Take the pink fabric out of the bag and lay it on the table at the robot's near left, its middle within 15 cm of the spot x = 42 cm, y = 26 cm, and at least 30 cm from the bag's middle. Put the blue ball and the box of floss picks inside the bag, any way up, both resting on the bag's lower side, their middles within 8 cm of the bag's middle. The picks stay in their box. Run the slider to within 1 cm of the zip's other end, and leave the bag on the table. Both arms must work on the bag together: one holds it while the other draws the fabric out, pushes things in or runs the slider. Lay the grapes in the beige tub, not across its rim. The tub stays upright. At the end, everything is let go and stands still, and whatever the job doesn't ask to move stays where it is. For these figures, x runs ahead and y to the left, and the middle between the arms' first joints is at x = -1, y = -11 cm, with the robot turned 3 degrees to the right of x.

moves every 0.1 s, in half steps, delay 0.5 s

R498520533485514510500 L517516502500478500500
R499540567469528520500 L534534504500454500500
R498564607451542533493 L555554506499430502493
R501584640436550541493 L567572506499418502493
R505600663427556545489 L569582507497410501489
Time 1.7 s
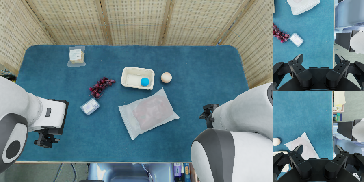C568 R558641271500600500493500400085e552555156 L432644275501600497497497400085e427556159

R508608674422556545495 L566584508497408501495
R507608675422556545492 L562582510496406498492
R505602672425556544500 L562580510496406498500
R502592668429554544493 L562580510496406498492
R503584666431554545500 L562580510498406499495
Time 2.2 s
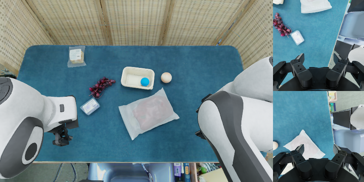C568 R556648284479596482473476407078e555552182 L441651276501600499535499406078e430555161

R503580662434554544492 L563580508498406499492
R504580660434554544500 L565582509496406498500
R498592632446542537494 L566582508496406498492
R491602604456530531500 L565582509496406498500
R480604560474516520500 L567580510496406498492
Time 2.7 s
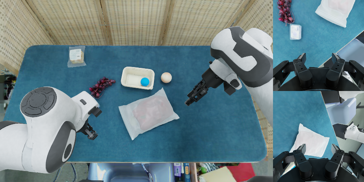C568 R555667315439567457457427447066e565570238 L455664278501600500585500447065e436552170

R472594528485506512500 L569578511496406495500
R476556512494502508500 L570572514496412495493
R484520510 L567568515497418494500
R493498512 L548550512496444495500
R497492514 L527532509496468495500
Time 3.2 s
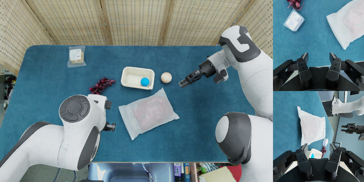C568 R554684333418541460464409481060e575597259 L465676279499600502600502497057e441551180

R496494512 L511518510495486497500
R497498505 L502510510498492499500
L501508507
R498504499 L500508504
R499504497 L501508503
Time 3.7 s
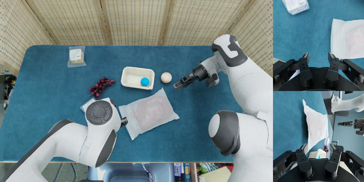C568 R551691334417538459466407483060e577608263 L476686279500600501591500541050e444550192

R499504497 L504508502
R499504497 L504506502
hold
hold
hold
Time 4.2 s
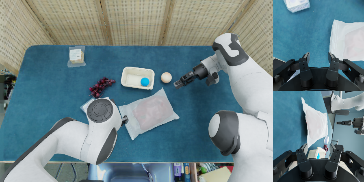C568 R551691335417538460466407483060e577608263 L476686280500600501590500544050e443550195

hold
L498496499
L498498499
L496498498
L496498498
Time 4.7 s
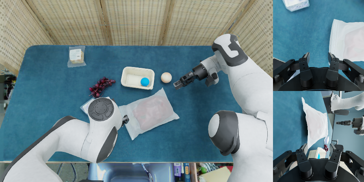C568 R551691334416537460467407484060e576609263 L476687280501600500590499544050e443550197

L496498498
L496498498
L496498498
L496498498
L496498498
L496498498
L496498498
L496498498
R488524496 L496498498
R474548493 L496498498
R474550493
R463562492
R462562491
R462558491
R461544488
R462530487
R464520486
R473512488
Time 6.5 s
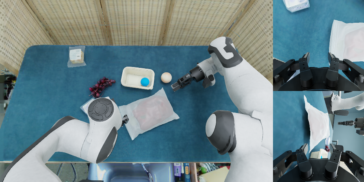C568 R547699333417537458467407485060e575611264 L476687281500600501590500544050e443550197

R475508487
R477504488
R476502485
R473500483
R473500483
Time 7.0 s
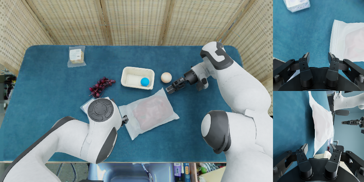C568 R542703332417536458467407485060e573612265 L475687280500600501590500544050e443550197

R476500485
R482500486
R488500489
R489500490
R491500491
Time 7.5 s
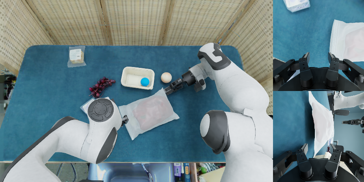C568 R540704331417536458467407485060e572611265 L476687280500600501590500544050e443550197

R490500493
R489500490
R491500486
R493502487
R497506492
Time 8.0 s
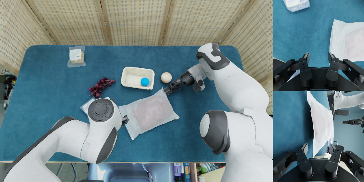C568 R539704331417536458467407484060e572610265 L476687280500600501590500544050e443550197

R500506496
R502504501
R501502503
R503502504
R503502504
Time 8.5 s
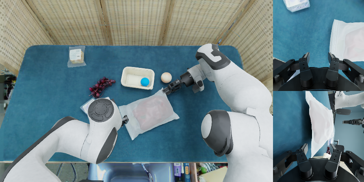C568 R538704329416537460467407483060e571607264 L476687280500600501590500544050e443550197

R503502504
R503502504
R503502504
R503502504
R503502504
R503502504
R503502504
R501502503
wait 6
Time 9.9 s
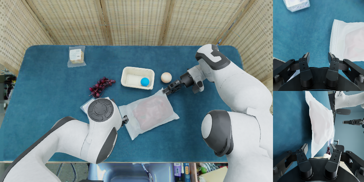C568 R538704330416537460467407483060e571607264 L476687280500600500590500544050e443550197

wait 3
R501498498498500499460
R501498498498500499460
R501498498498500499460
R501498498498500499460
R501498498498500499474
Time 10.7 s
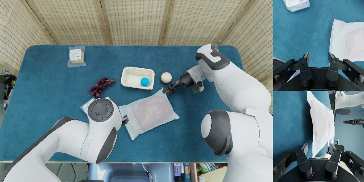C568 R538704330416537460467407483060e571607264 L476687280500600500590500544050e443550197

R501498498498500499478
R501498498500500500478
R501498498500500500478
hold
hold
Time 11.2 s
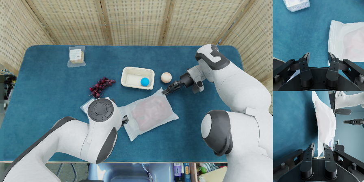C568 R538704330416537460466407483022e571607264 L476687280500600500590500544050e443550197

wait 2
R509486496503502495490 L492498520500524500500
R520474492506506489490 L484496539500546500500
R530466477506516485490 L477496556500562500500
R535462460507524483490 L473500565499568502500
R534462439507534483490 L481508549496550503500
R528462425506540485490 L490514531495528502500
R523462413507542486490 L498516517496514500500
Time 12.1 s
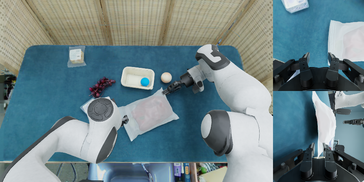C568 R539704330416538460466407484022e571604263 L475686282501600501593499536050e442550198

R518462406508544484490 L499516511497508501500
R507454409508540480490 L495512509
R497446415508538477490 L494510508
R474424434509526466490 L495508509
R454404451509518457490 L496508507
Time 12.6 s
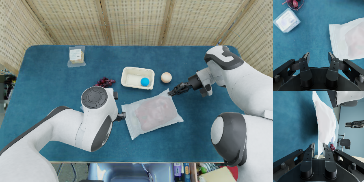C568 R546698324415546474455411489021e570589255 L473685289501600500600498509050e440550202

R439400466509510453490 L500506504
R435402468507504452490 L503504504
R443416463504502454490 L504500502
R452432463503500456490 L504498500
R473462465502500470490
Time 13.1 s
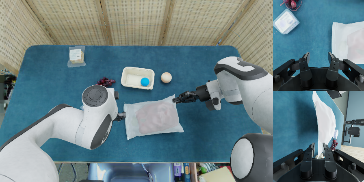C568 R548688314419559492441419496021e566568239 L472686290501600499600499506050e440550204

R491488470501500480490
R516508474502500488490
R534520479500500491490
R542522481500500491490 L496500498
R547520484500498491490 L496500498
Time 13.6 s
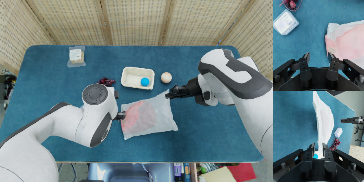C568 R535669313436577495424436495019e557555220 L472686290501600499600499506050e439550206

R549518485502496492490 L496500498
R546518486501496494490 L496500498
R545516487501494494490 L496500498
R545516487501494494490 L496500498
R533514488500494496490 L496500498
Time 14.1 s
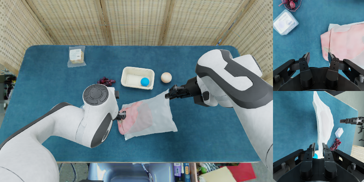C568 R538668312438578497422437496019e556553216 L472686290501600499600499507050e439550206

R523514490500494496490 L496500498
R516514490500492496490 L496500498
R512514490500492496490
R512514490500492496490
R512514490500492496490
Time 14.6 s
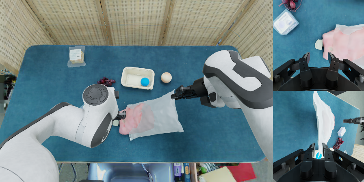C568 R544669312438579498421438497019e557553216 L472686290501600499600499507050e439550206

R509512491500494496490
R505512494
R502510496
R499508497
R498504499
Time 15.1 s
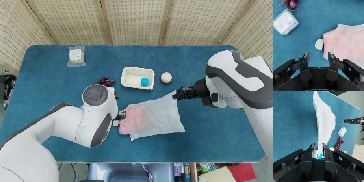C568 R545669311439579497421439496019e558553216 L472687290501600499600499507050e439550206

hold
hold
hold
hold
hold
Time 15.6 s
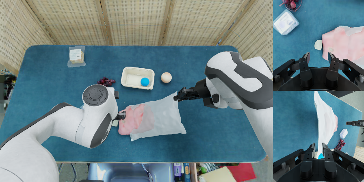C568 R546670310440580496420440495018e558554216 L472686290501600500600499507050e439550205

R512500502
R525500504
R536500505
R545498505
R535498507
R523498508
R512496507
R506496505
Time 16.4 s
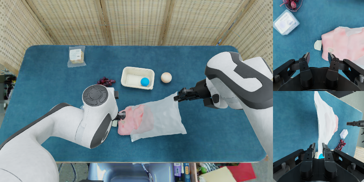C568 R548671310440580496420440494018e558554216 L472686290501600500600499507050e439550205

R506496505
R506496505
R504498505
R503498504
hold
